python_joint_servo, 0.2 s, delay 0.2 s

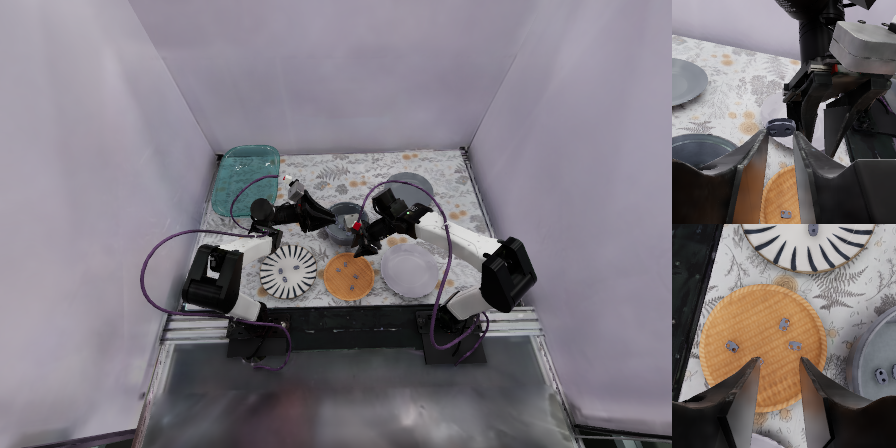R joints 38 85 60 -32 -49 -47, 195 -8 152, -18 81 -56, 98 21 -2, 31. L joints -16 85 35 70 71 -31, 262 57 244, 5 -99 10, -98 -3 21, 21. Camera -179 38 941, 51 1 -86, -2 -100 -2
right.servo_j([0.668, 1.477, 1.055, -0.556, -0.848, -0.815])
right.gripper.move(0.031)
left.servo_j([-0.280, 1.480, 0.618, 1.220, 1.241, -0.546])
left.gripper.move(0.021)

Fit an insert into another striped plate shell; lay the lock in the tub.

right.servo_j([0.861, 1.573, 1.180, -0.771, -0.516, -1.009])
left.servo_j([-0.256, 1.458, 0.653, 1.202, 1.275, -0.606])
left.gripper.move(0.000)
